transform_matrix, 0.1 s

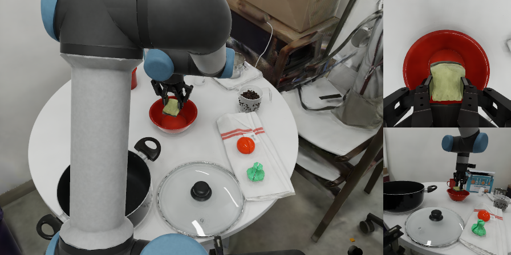R 616 -124 96, 0 0 -100, -58 -81 0, 40. Camera -199 30 851, 67 -18 -72, -26 -97 0
matrix: 0.812 -0.584 0.000 0.616 -0.584 -0.812 -0.002 -0.124 0.001 0.001 -1.000 0.096; gripper: 0.040

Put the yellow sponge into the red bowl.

matrix: 0.812 -0.584 -0.001 0.617 -0.584 -0.812 -0.002 -0.125 0.000 0.002 -1.000 0.083; gripper: 0.000
